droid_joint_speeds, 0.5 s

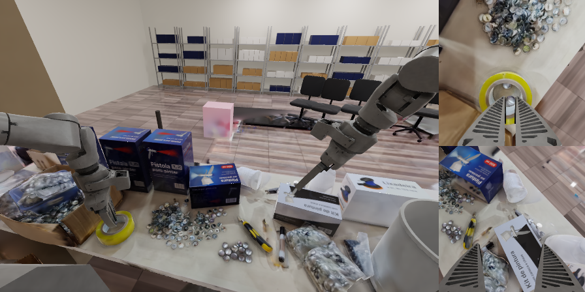R joints 3 -82 -80 -119 80 -76 14, 246 -292 223, 26 22 -94, 64 -77 0, 119. L joints -28 72 139 -107 -32 45 -47, 186 406 67, -1 0 -100, -93 -37 0, 19. Base. Camera -229 25 635, 86 -1 -51, 0 -100 1

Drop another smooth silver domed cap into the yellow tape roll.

[0.00, 0.00, 0.00, 0.00, 0.00, 0.00, 0.00, 0.01, -0.01, 0.04, 0.03, 0.08, 0.06, -0.09, -0.05, 0.88, 0.000, 0.000, 0.000]
